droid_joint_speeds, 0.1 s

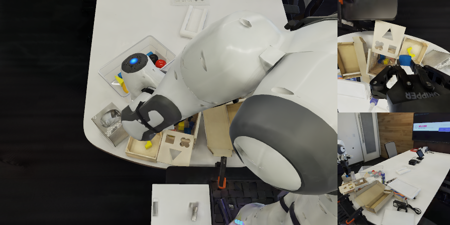R joints 51 18 -6 -137 -3 147 45, 340 324 209, -5 -13 -99, -3 99 -13, 35. Camera -10 293 1008, 45 -2 -89, -1 -100 1

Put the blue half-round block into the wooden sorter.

[-0.29, 0.06, 0.02, -0.05, 0.03, 0.29, -0.82, 1.00]
